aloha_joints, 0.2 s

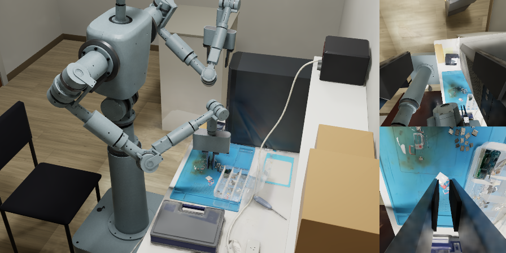R joints 144 -99 -135 -70 29 109 -49, 398 -11 67, 0 0 -100, 99 14 0, 13. L joints 27 103 48 120 -103 138 -1, 267 484 313, -3 -2 -100, 100 -3 -3, 88. Camera 836 -1473 1315, -28 77 -56, 94 34 0
[0.466, 1.799, 0.843, 2.086, -1.806, 2.416, -0.014, 1.00, 2.513, -1.733, -2.357, -1.215, 0.501, 1.911, -0.860, 0.15]

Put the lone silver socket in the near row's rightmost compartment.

[0.466, 1.799, 0.843, 2.086, -1.806, 2.416, -0.014, 1.00, 2.450, -1.749, -2.412, -1.251, 0.482, 1.885, -0.847, 0.15]
